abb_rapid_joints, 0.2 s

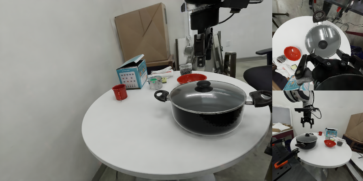R joints 2 2 2 -152 -2 154 -9, 420 35 222, -1 -1 -100, -29 96 -1, 89. Camera 192 459 367, 78 -48 -40, -59 -78 -21
MoveAbsJ [2.3,1.5,2.3,-152.4,-2.5,153.8,-9.4], vmax, fine, tool0;
g_MoveTo 88.6;

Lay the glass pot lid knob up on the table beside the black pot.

MoveAbsJ [1.9,3.7,2.0,-151.6,-1.9,155.9,-11.0], vmax, fine, tool0;
